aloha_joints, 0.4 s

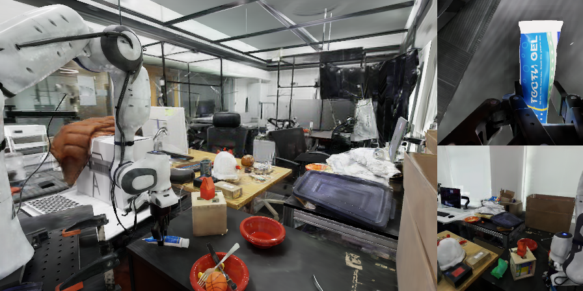R joints 24 51 0 -133 17 184 46, 404 154 34, -2 -1 -100, 65 76 -2, 36. Camera 173 -567 551, 56 81 -20, 82 -57 -1
[0.425, 0.898, -0.001, -2.321, 0.301, 3.217, 0.809, 0.41]

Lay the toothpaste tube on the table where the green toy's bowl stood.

[0.415, 0.920, 0.009, -2.304, 0.314, 3.241, 0.811, 0.64]
